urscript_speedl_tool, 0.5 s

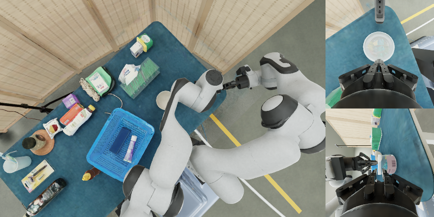R 333 929 214, -95 20 -24, 20 98 5, 18. L 202 926 182, 1 100 0, 25 0 -97, 1. Camera 1016, 0 99 10, 100 0 0

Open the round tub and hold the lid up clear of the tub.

speedl(in_tool([0.006, -0.007, 0.031, 0.00, 0.00, 0.00]), a=5) # right
rq_move(202) # right
speedl(in_tool([0.000, 0.000, 0.000, 0.00, 0.00, 0.00]), a=5) # left
rq_move(255) # left
